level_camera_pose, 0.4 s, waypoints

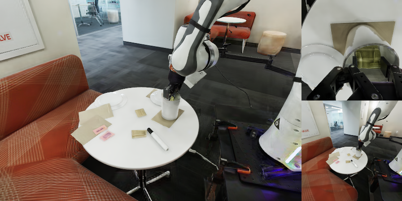R 100 460 685, -13 99 10, -62 0 -78, 43. Camera 566, 0 57 82, 100 -1 0
R525615421487599510438500422043

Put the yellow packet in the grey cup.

R525615421487599511439500421003
